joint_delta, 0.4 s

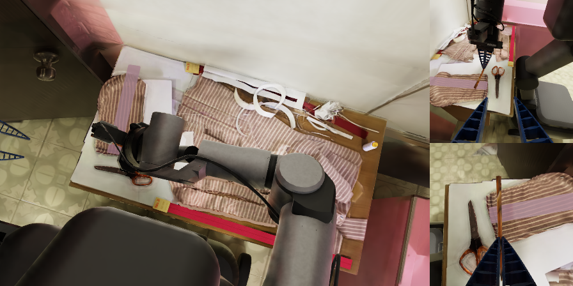R joints -70 -17 81 -93 122 -54 97, 250 174 83, -1 47 -88, 100 -4 -3, 2. L joints 24 86 -6 -78 -26 -89 32, 171 368 217, 7 -89 -46, -98 -15 14, 39. Camera 180 -80 1006, 16 5 -99, 29 -96 0

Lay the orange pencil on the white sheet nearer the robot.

R447559607455532518654498 L500500500500500500500501
